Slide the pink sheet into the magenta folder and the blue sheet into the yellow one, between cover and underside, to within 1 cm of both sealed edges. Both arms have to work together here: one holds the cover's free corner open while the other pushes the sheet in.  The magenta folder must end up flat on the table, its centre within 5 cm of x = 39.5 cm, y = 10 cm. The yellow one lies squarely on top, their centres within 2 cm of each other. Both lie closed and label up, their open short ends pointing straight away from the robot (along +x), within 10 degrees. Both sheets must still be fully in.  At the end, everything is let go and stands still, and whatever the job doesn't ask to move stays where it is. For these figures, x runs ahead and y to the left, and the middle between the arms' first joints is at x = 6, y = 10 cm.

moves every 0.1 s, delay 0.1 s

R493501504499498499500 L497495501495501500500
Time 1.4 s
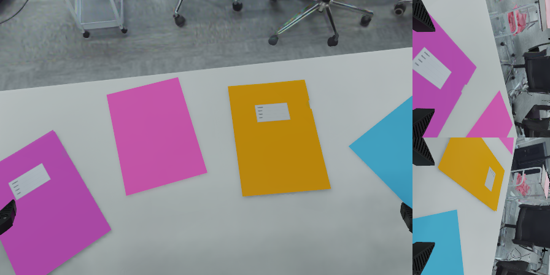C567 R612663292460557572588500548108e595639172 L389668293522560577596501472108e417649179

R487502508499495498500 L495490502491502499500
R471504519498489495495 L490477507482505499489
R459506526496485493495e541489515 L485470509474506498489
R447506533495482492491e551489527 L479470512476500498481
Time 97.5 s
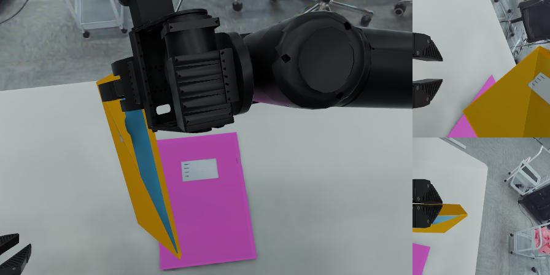C567 R467603314445575536581538545001e584574290 L416653263544562565583500444029e392543200

R501496498
R500499498
R500499498
hold
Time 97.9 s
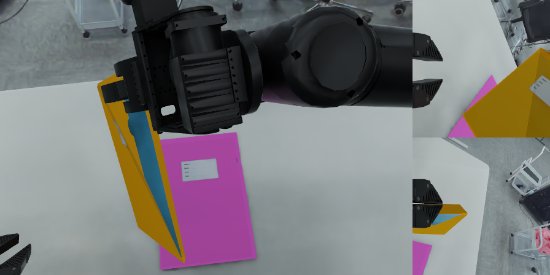C567 R468603314445575536581538545001e586573290 L416653263544562565583500444029e392543200

hold
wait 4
R506505500498499503500
R512509500496498507500
R528522500491495513500
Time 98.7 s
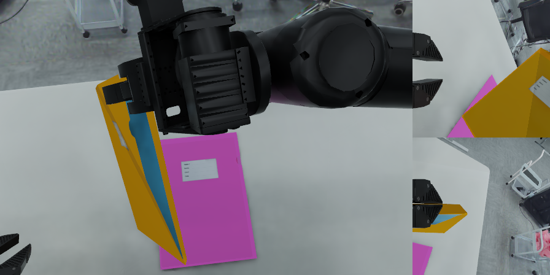C567 R470603314440573533578543546001e593577287 L416653263544562565583500444029e392543200

R539530499488493518500
R551539503485494520500
R554542501483492522500
R552544505484494521500
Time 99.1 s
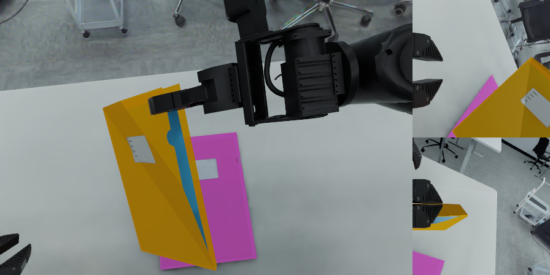C567 R483613312420559513558568545001e612588279 L416653263544562565583500444029e392543200

R548545509485496519500
R537547509486497515500
R529548513488500511500
R521548513489500510500
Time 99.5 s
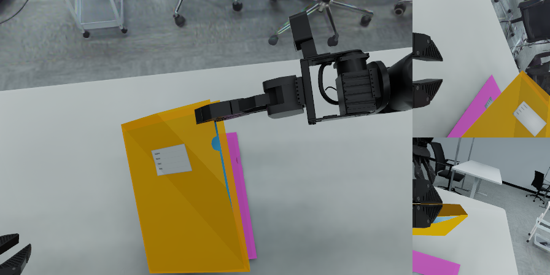C567 R501630317406535496532590531001e623598268 L416653263544562565583500444029e392543200

R519548513489500509500
R517548512490501508500
R516547512491501508500
R513545509492500507500
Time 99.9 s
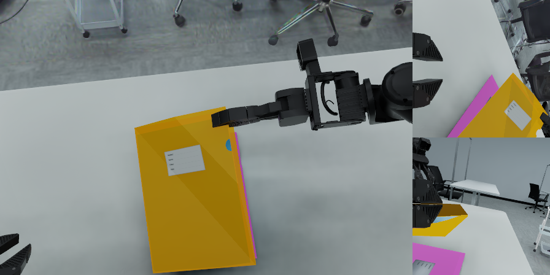C567 R508647323402521493519596519001e619605269 L416653263544562565583500444029e392543200

R511543508494500505500
R508539505497500502500
R505537503
R503532502
